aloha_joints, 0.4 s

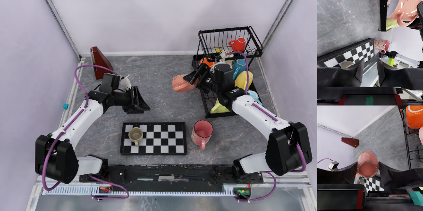R joints 21 80 54 1 -8 48, 377 -101 221, 78 47 -42, 3 -69 -72, 71. L joints -17 74 54 -33 36 -31, 250 111 184, 30 -71 -64, -9 -69 72, 40. Camera -171 20 942, 50 3 -87, 1 -100 -3
[-0.291, 1.285, 0.939, -0.576, 0.634, -0.545, 0.46, 0.370, 1.400, 0.944, 0.016, -0.146, 0.844, 0.82]

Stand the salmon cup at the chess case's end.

[-0.268, 1.215, 0.800, -0.159, 0.749, -0.906, 0.52, 0.360, 1.423, 0.796, 0.475, -0.346, 1.213, 0.36]
